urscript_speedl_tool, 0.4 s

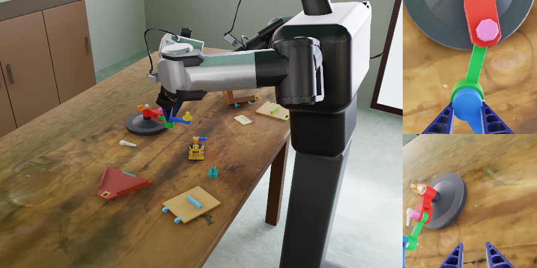R 50 628 1477, -86 51 3, 35 55 76, 22. L -107 702 1282, -21 95 22, 68 -2 73, 26. Camera 788, 0 51 86, 100 0 0

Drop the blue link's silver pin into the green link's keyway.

speedl(in_tool([0.000, 0.000, 0.000, 0.00, 0.00, 0.00]), a=5) # right
rq_move(200) # right
speedl(in_tool([0.001, 0.026, 0.000, -0.09, -0.01, 0.27]), a=5) # left
rq_move(255) # left
